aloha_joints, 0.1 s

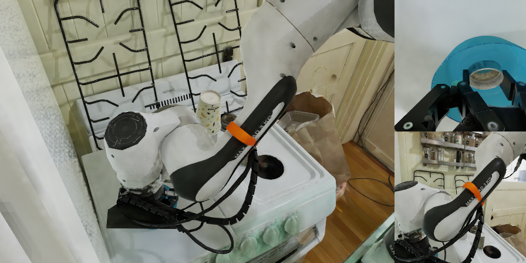R joints -3 33 49 -118 -52 130 116, 447 382 34, 18 -15 -97, 61 79 -1, 43. Camera 31 548 681, 60 -44 -67, -59 -81 0
[-0.044, 0.574, 0.863, -2.058, -0.905, 2.271, 2.031, 0.49]

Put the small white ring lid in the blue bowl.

[-0.044, 0.574, 0.863, -2.057, -0.906, 2.271, 2.031, 0.09]
